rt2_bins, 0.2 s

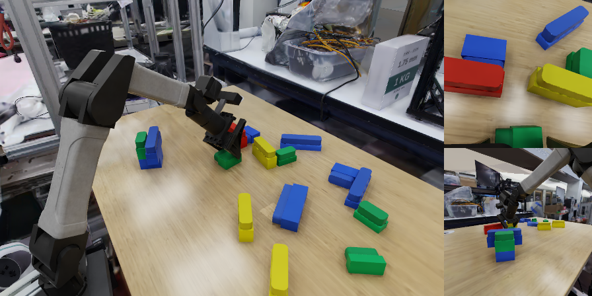R 464 227 28, 66 2 -75, 25 -95 19, 73. Camera 161 -406 514, 34 76 -55, 90 -43 -5

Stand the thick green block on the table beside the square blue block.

0 128 128 128 128 128 128 142
